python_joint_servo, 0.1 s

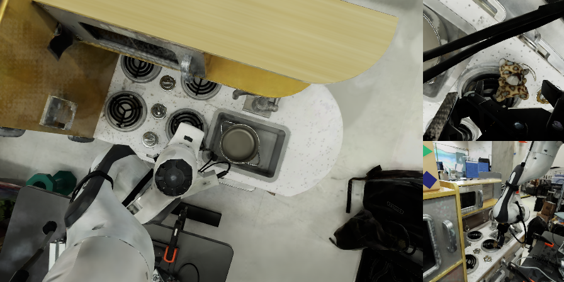R joints -15 49 9 -121 18 177 -66, 555 -43 47, 13 12 -98, -63 78 1, 84. Camera 575 -135 887, 4 1 -100, 32 -95 0
arm.servo_j([-0.256, 0.863, 0.164, -2.108, 0.319, 3.088, -1.154])
arm.gripper.move(0.084)

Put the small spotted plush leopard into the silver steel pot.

arm.servo_j([-0.228, 0.893, 0.144, -2.083, 0.314, 3.096, -1.148])
arm.gripper.move(0.080)
